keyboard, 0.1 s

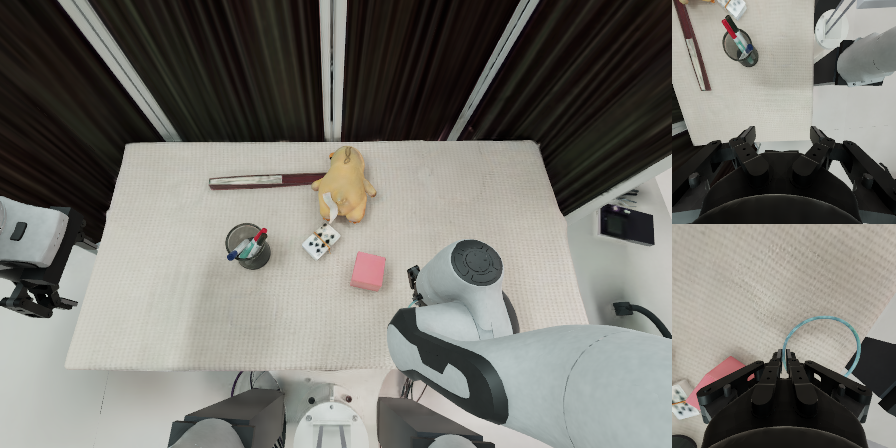R 200 785 122, 0 100 0, 46 0 -89, 6. L -395 545 122, 0 100 -4, -5 -4 -100, 85. Camera 848, 1 93 36, 100 -2 0

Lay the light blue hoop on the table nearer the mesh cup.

R> x6
